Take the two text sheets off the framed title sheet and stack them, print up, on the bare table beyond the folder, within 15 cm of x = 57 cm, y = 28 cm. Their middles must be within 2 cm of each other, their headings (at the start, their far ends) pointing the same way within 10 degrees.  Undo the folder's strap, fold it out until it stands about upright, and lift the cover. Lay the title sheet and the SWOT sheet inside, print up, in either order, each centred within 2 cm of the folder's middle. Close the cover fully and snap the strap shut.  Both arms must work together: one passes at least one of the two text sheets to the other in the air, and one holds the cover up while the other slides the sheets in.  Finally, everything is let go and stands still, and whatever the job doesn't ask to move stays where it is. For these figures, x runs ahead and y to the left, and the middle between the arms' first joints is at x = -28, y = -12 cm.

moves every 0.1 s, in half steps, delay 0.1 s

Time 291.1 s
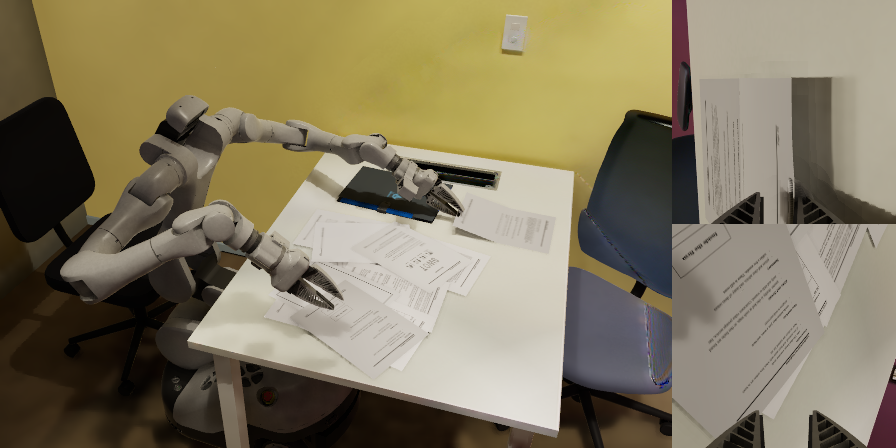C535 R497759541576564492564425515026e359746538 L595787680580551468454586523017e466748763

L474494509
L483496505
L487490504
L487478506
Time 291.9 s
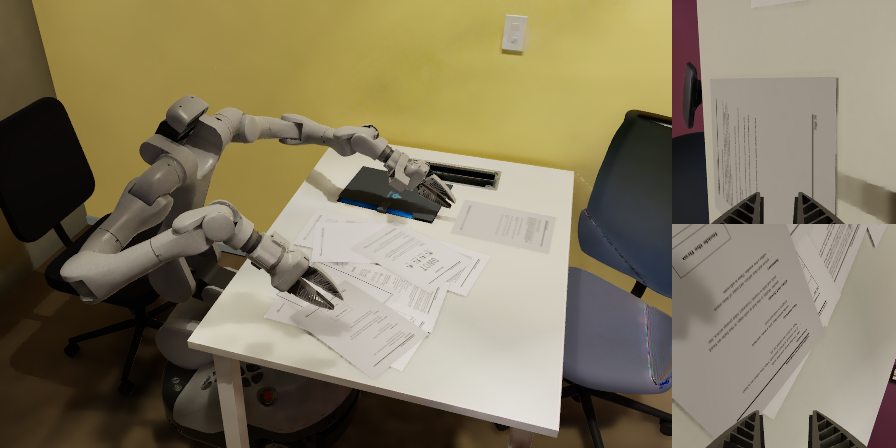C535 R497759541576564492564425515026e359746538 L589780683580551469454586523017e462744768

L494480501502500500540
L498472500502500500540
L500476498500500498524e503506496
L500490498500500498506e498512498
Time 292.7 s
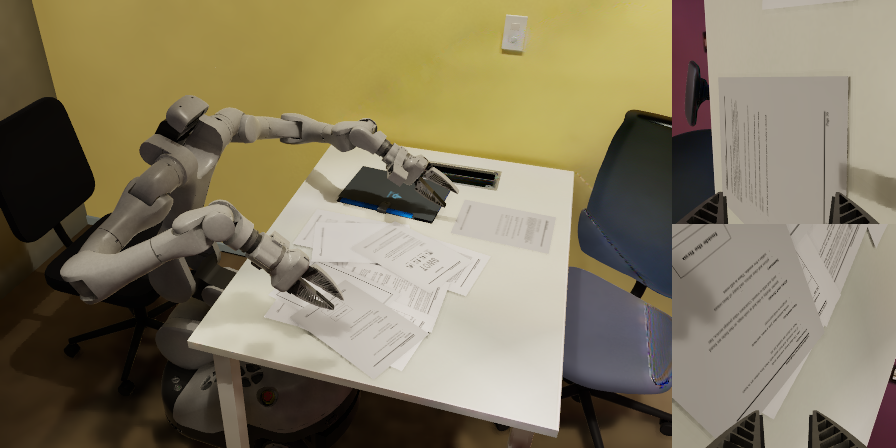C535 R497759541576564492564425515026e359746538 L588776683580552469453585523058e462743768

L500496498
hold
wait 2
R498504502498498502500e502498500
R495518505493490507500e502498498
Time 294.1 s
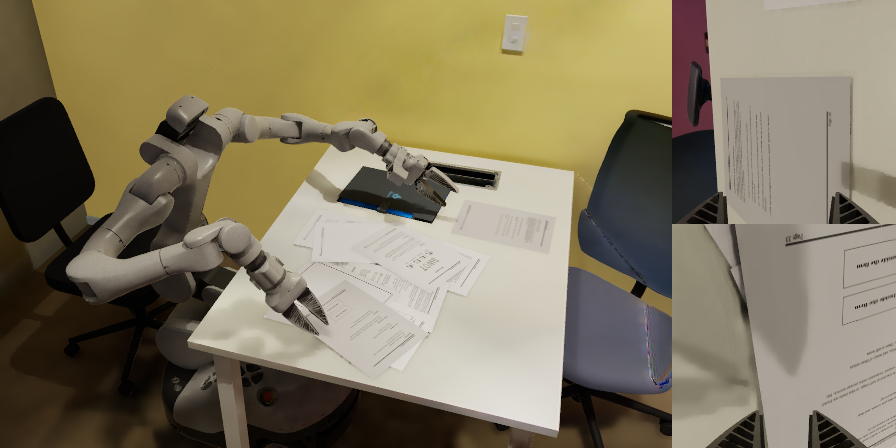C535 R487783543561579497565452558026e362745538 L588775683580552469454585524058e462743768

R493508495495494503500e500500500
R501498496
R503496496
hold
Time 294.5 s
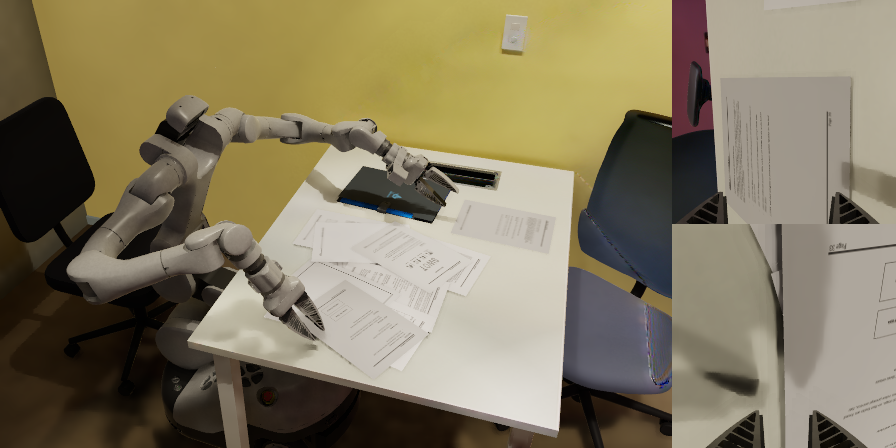C535 R485785542559581496564456563026e362745537 L588775683580552469454585524058e462743768

hold
R502496502
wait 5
R506506503500500500492
R509512506500498500492
R511514504
R510514500
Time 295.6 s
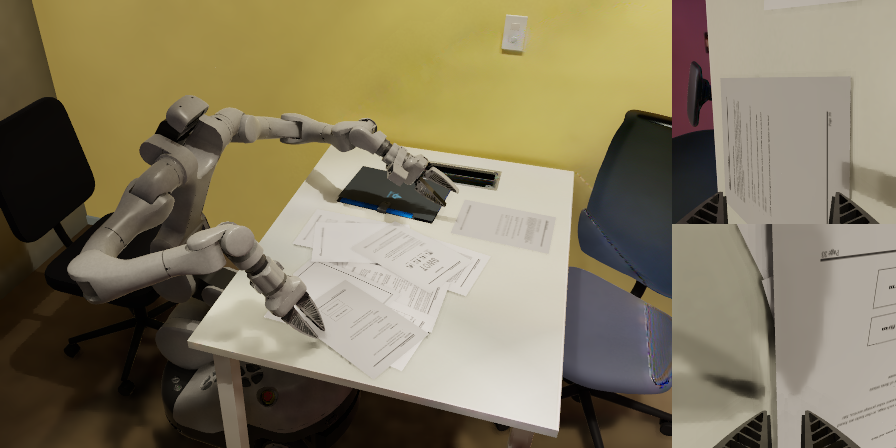C535 R487786544559581498563455563017e362744537 L588775683580552469454585524058e462743768

R508512500
R508510502498500500500
R506508499
R505510497
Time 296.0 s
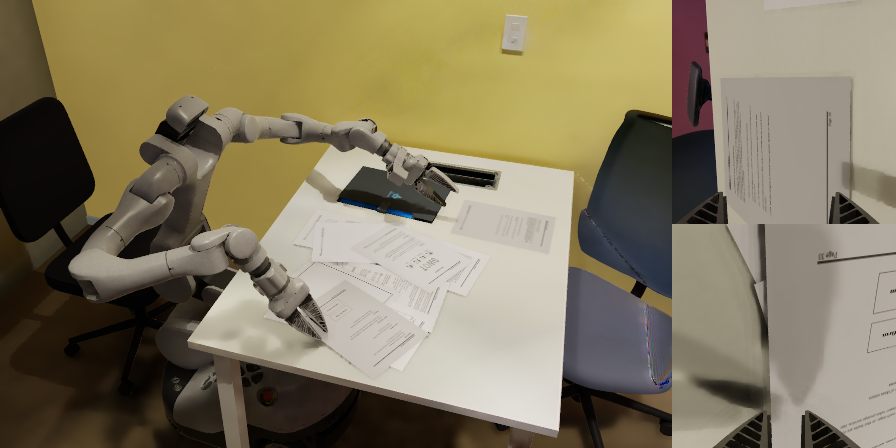C535 R488788545559581498563455563017e363744537 L588775683580552469454585524058e462743768

R503510496
R501510496
R501512496
R500512498e502516502
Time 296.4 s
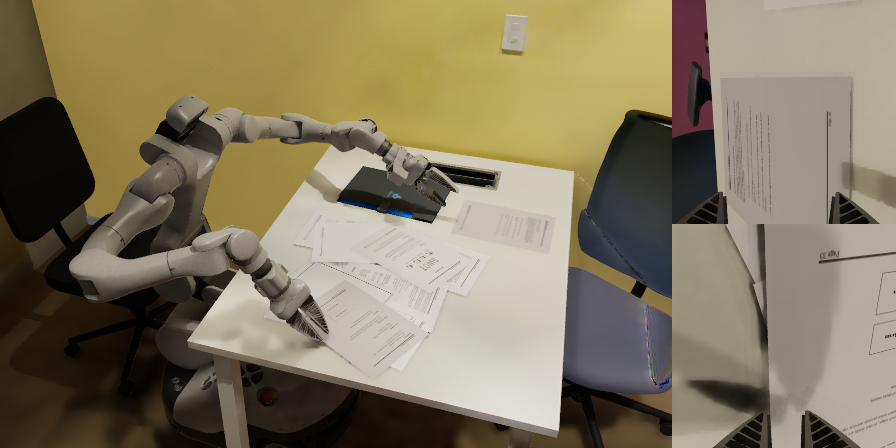C535 R489790545560580498563455564017e363744537 L588775683580552469454585524058e462743768

R500512498e502518502
R505498495
R503500496
R502502498
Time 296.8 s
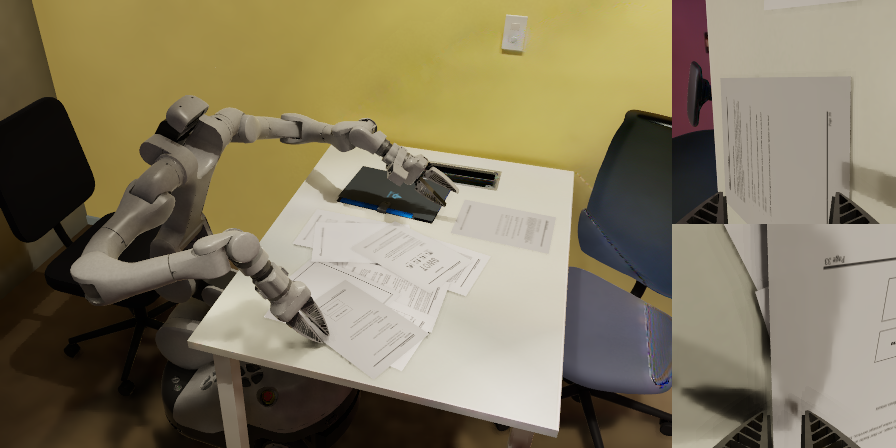C535 R489791546559580498563455564017e363746537 L588775683580552469454585524058e462743768

R505502497
R507500497
R505500497
R503500496e504510501
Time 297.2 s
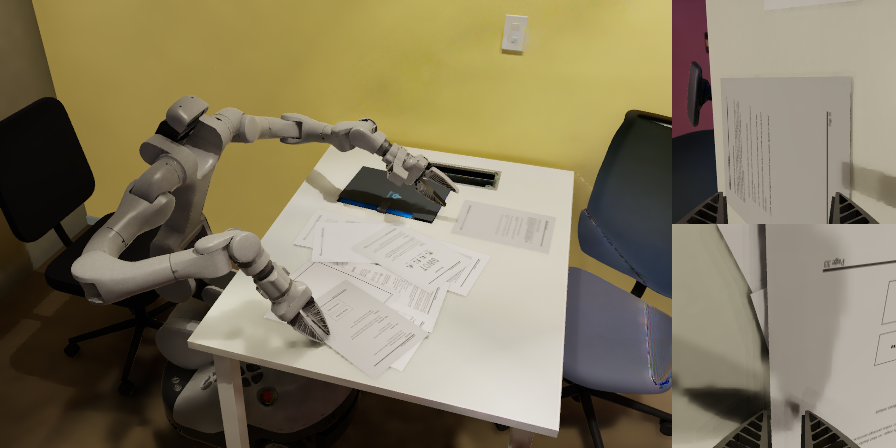C535 R490792546559581498563455564017e363745537 L588775683580552469454585524058e462743768

Re504516503
R504496493
R500500492498500498496
R498504491498500500496
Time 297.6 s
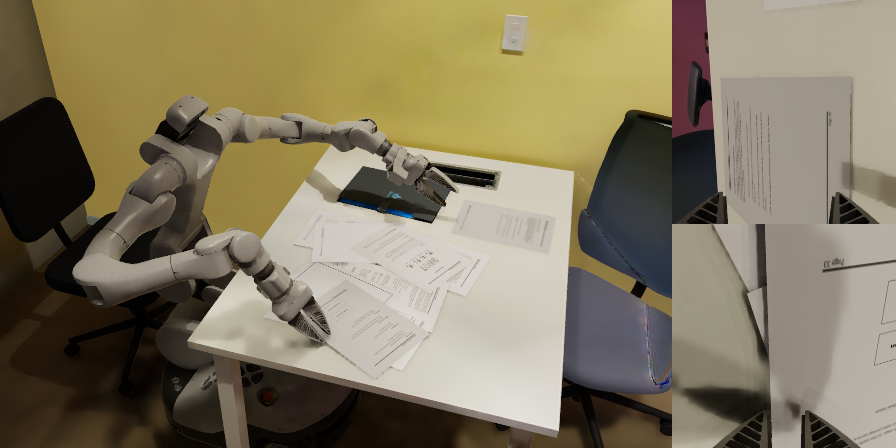C535 R490791546560580498563455564017e364747537 L588775683580552469454585524058e462743768

R495506495500500500494
R495506493
R497506493498500502490
R499504496498500502491
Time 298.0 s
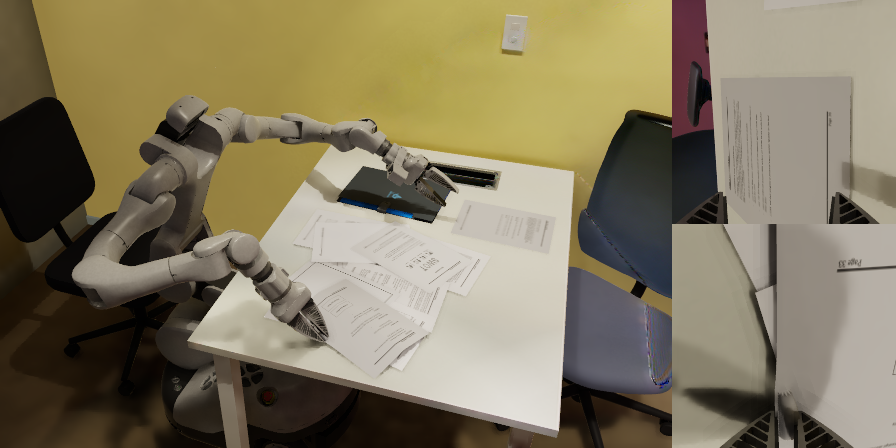C535 R489792546560580498562455564009e363748538 L588775683580552469454585524058e462743768

R499502496498500500493
R499502496500502500493
R498502498500500500493
hold
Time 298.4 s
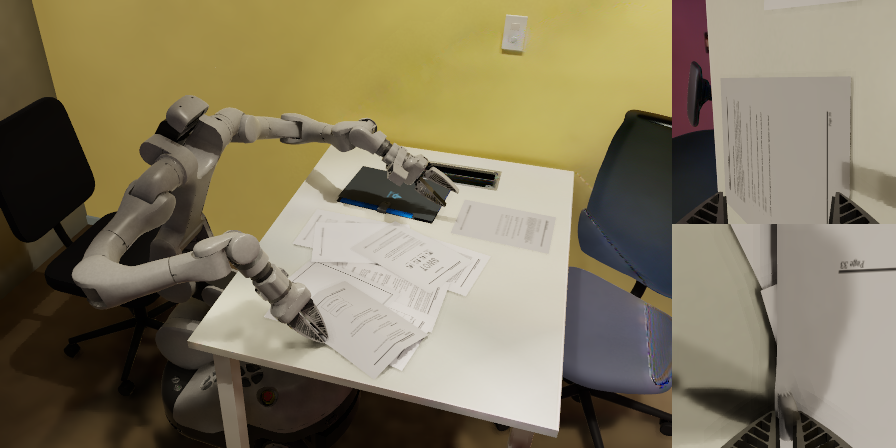C535 R489792545560580498562455564008e363748538 L588775683580552469454585524058e462743768

hold
hold
hold
R500494498507500493493
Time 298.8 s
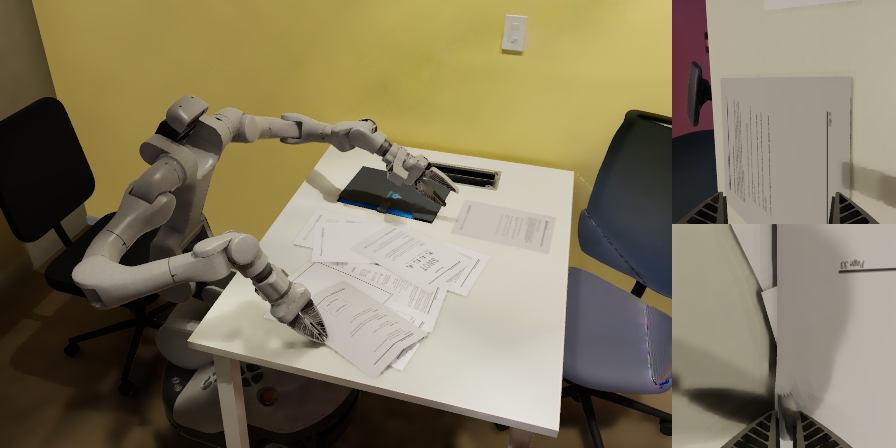C535 R489792545560580498562455564008e363750538 L588775683580552469454585524058e462743768

R500488498515500485493
R498492500520502482493
R495500503522500482493
R497500504522500482493e464536530
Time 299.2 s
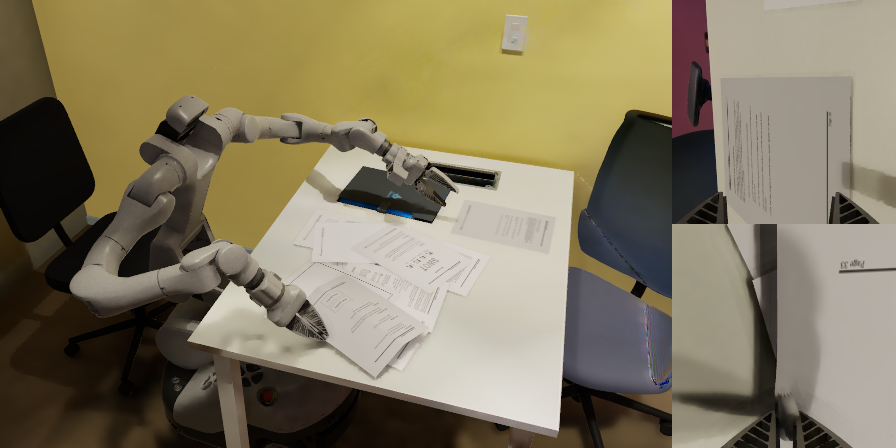C535 R490789545568573505557443559008e360758542 L588775683580552469454585524058e462743768

R498500502520500482493e464530530
R491498502512502490493
R494484501505504497493
R499472504502506500493
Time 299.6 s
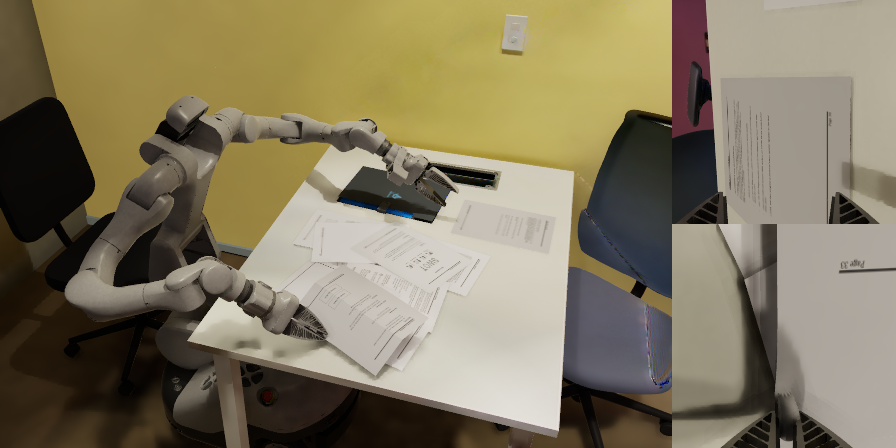C535 R489788544575565512551432552008e356763547 L588775683580552469454585524058e462743768

R499470506e490474490
R499468506502504500493e488470489
R499484506
R499484506500502500493
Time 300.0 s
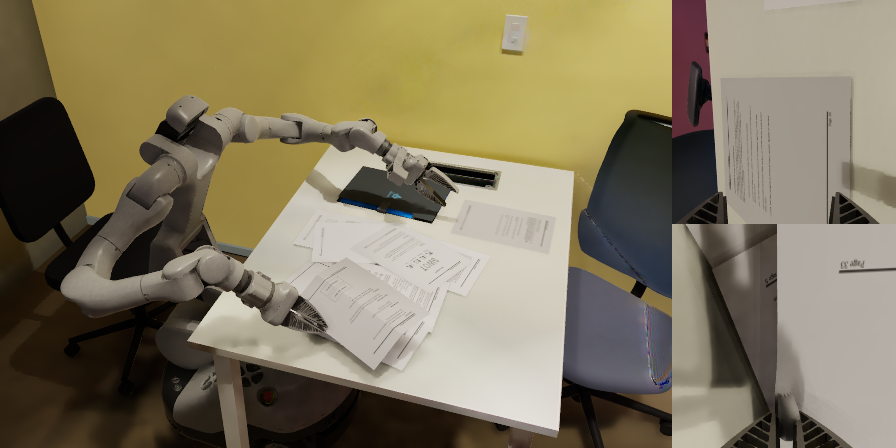C535 R489782544576565509553431550008e355759545 L588775683580552469454585524058e462743768

R499474504500504500493
R499470506e493476493
R499470506502504500493e492472490
R498476508502504500493
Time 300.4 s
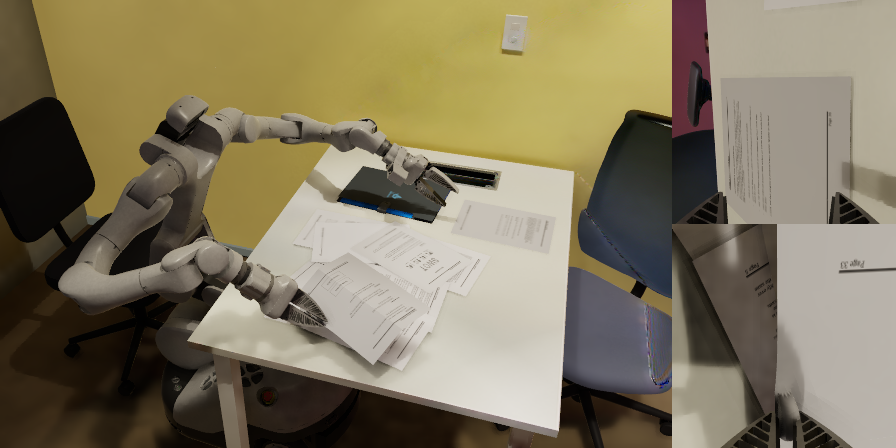C535 R489776544576565507554431549008e354757544 L588775683580552469454585524058e462743768

R498484508
R499492506
R499496504
R499498504
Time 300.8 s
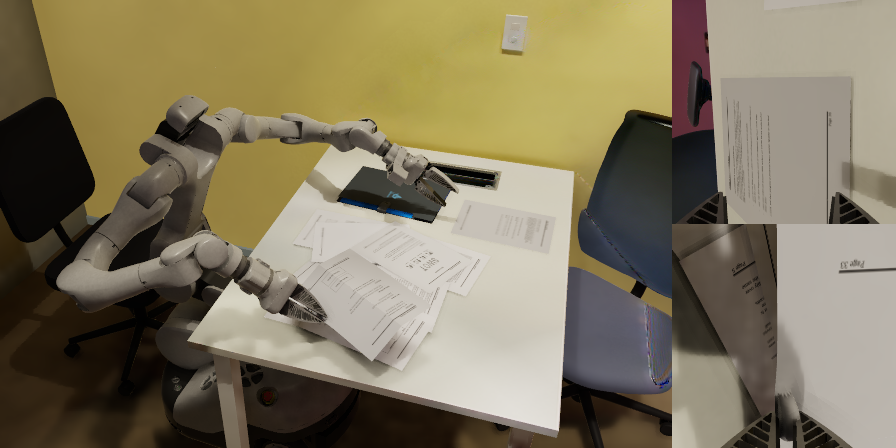C535 R489774544576565506555431548008e354755543 L588775683580552469454585524058e462743768

R499498504
R499498504
R499498504
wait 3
R502496500500502500493e502496498
R510486500502508500493e505492495
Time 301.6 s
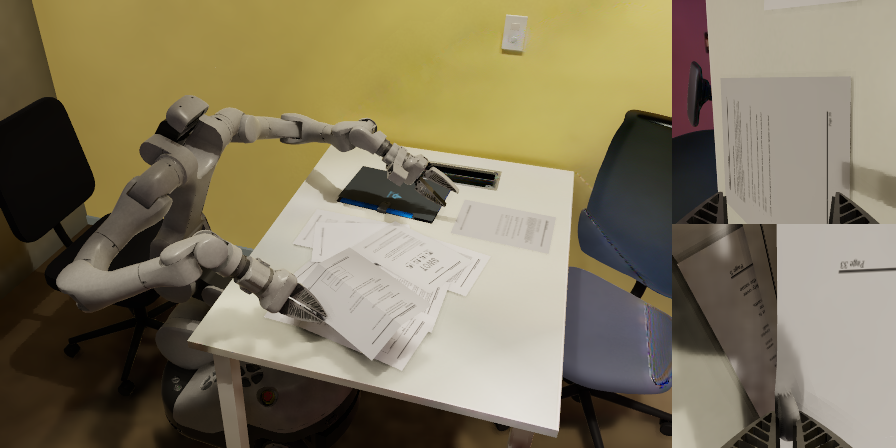C535 R489773545576565506555431548008e354754543 L588775683580552469454585524058e462743768

R518474502504512499493e508486491
R524462503504516499493e513482488
R524456505504522499493e515478487
R523456509507524497493e515474487
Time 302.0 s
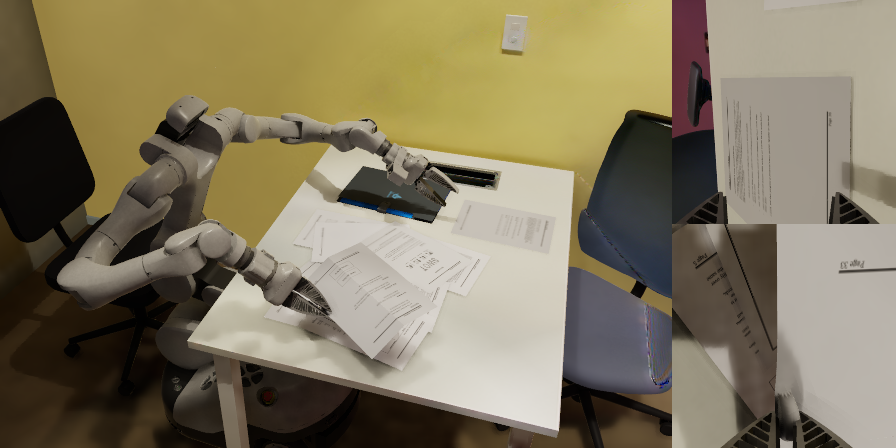C535 R492768545576565500559430539008e356752541 L588775683580552469454585524058e462743768

R517460509508524500493e515474487
R510468510508522502493e517472487
R506472513506520499493e514474489
R500480512506518501493e512478492
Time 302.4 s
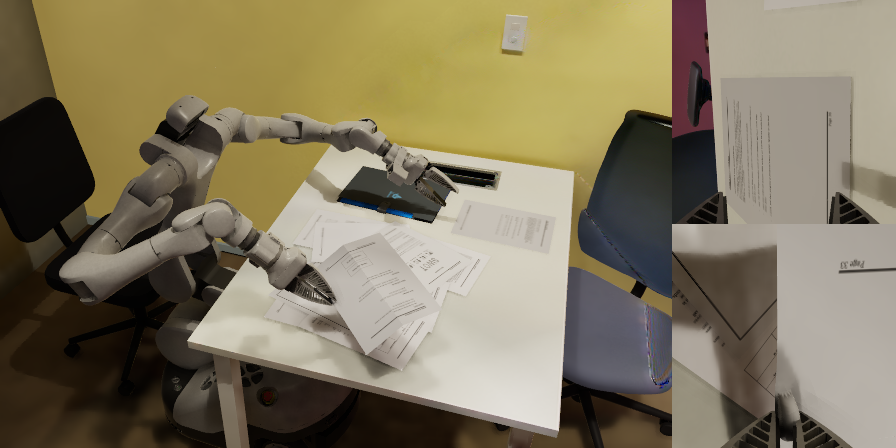C535 R495761546576565491565428525008e359746539 L588775683580552469454585524058e462743768

R498488512506514501493e509482494
R499492506504508501493e507490495
R500496502e502496498
hold
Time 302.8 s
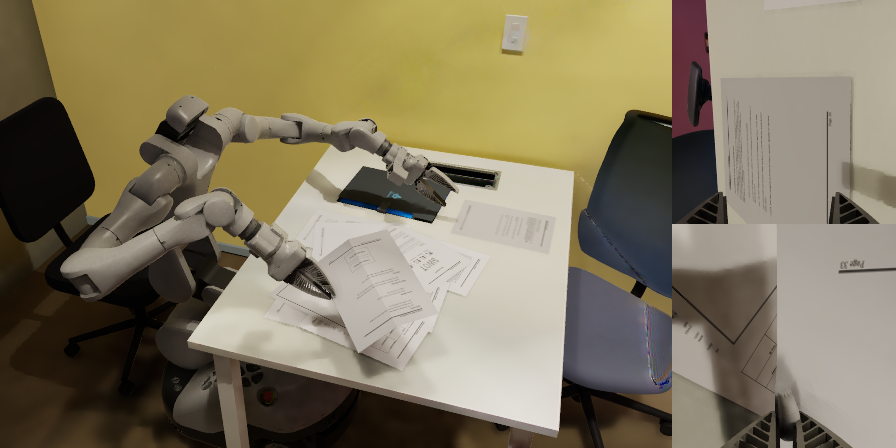C535 R494759548574566487567428516008e360743538 L588775683580552469454585524058e462743768

hold
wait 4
L494498487500504500500e502502498
L482492447502512498500e510506492
L460484394505522493500e522512480
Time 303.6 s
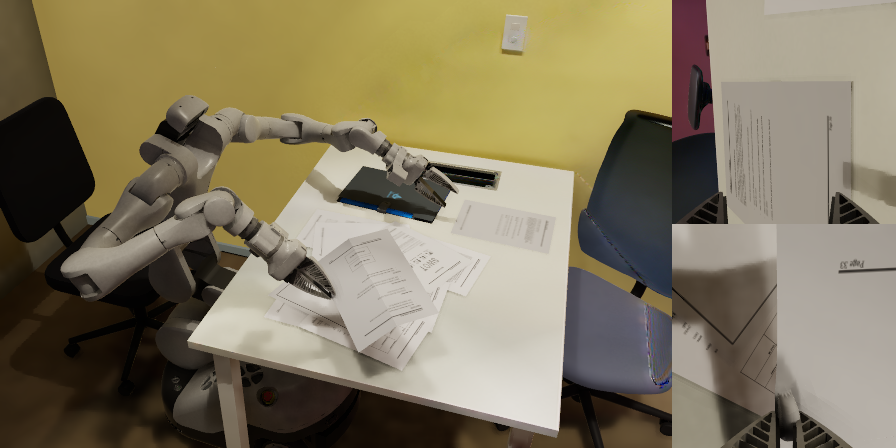C535 R495759548574566487567428516008e360743538 L587775680579552468454585525058e462744767

L436468347507532487500e534514470
L410452313507542483500e542514461
L384432292508548479500e552510453
L357418284509552475500e558504444
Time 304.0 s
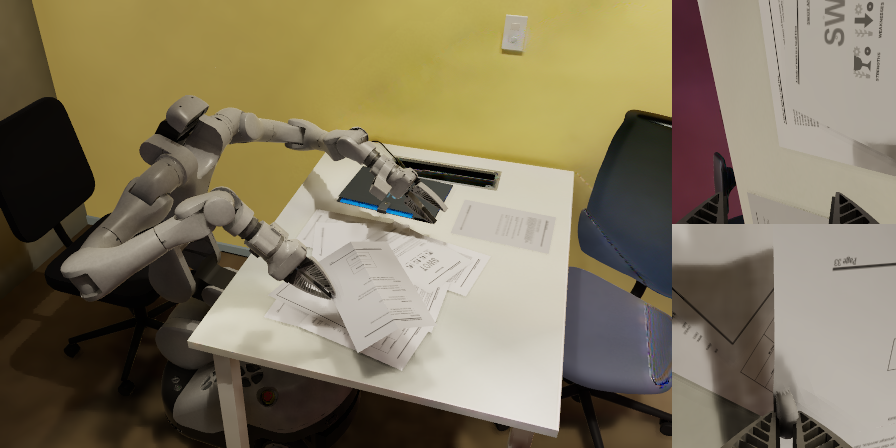C535 R495759548574566487567428516008e360743538 L571771648573548452470586540058e469747761

L333402292508554469500e561496439
L315400311507554465500e559488436
L303404339507554463500e557480436
L307412372507550463500e551474439
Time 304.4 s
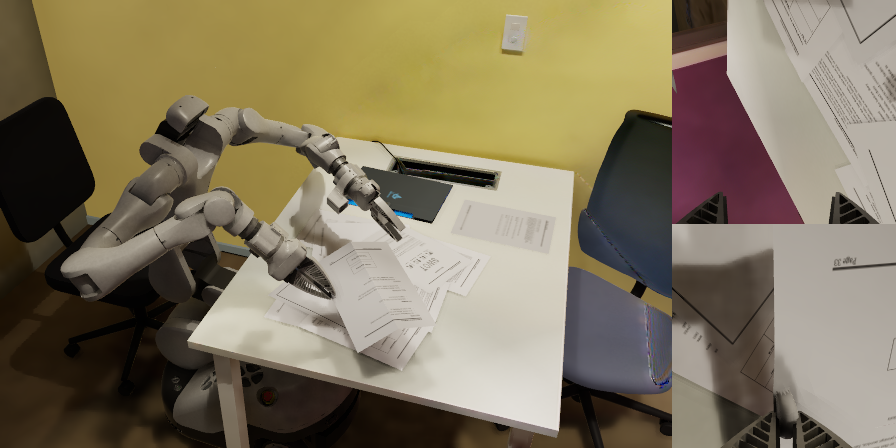C535 R495759548574566487567428516008e360743538 L535757608559539429506585552058e481746748

L321428404505544464500e544470443
L346444433504536470500e536470452
L384460459504526478500e528474463
L431472478501516486500e517484475
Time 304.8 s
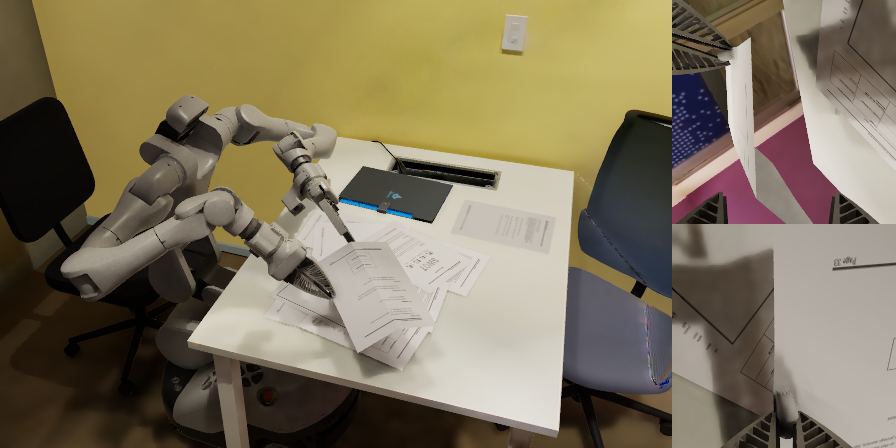C535 R495759548574566487567428516008e360743538 L501746589544532416538578549058e489742739

L473486491499506494500e506492491
L494498497
hold
hold
